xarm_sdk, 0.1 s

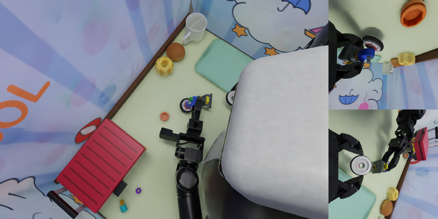R 79 -259 92, 58 52 -63, 67 -74 0, 67. L 198 -170 64, 36 -87 -35, 16 -31 94, 37. Camera 200 85 871, 12 -17 -98, -82 -58 0
right.set_servo_cartesian([79.3, -258.6, 92.4, 179.8, -51.0, 42.3])
right.set_gripper_position(618)
left.set_servo_cartesian([197.9, -169.9, 63.7, 110.3, 1.5, 23.1])
left.set_gripper_position(344)

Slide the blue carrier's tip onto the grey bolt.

right.set_servo_cartesian([79.4, -258.6, 92.4, 179.7, -51.0, 42.3])
right.set_gripper_position(477)
left.set_servo_cartesian([199.0, -171.4, 68.5, 109.4, 1.5, 23.0])
left.set_gripper_position(213)
